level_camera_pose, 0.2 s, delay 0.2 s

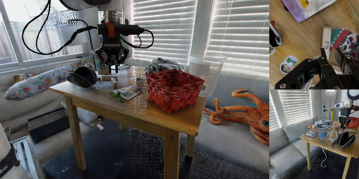R -93 156 583, -3 100 2, -95 -3 -32, 24. Camera 226, -1 39 92, 100 2 0
R477539396497600502405497468024

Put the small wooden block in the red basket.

R477544395500600499404499471025
